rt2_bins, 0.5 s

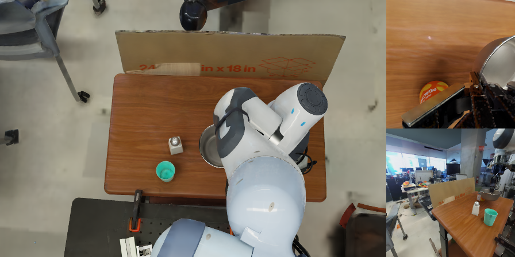R 496 -111 108, -6 28 -96, -17 94 28, 4. Camera 185 -20 1291, 28 3 -96, 12 -99 0

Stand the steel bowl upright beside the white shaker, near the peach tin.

0 128 129 102 128 128 128 255
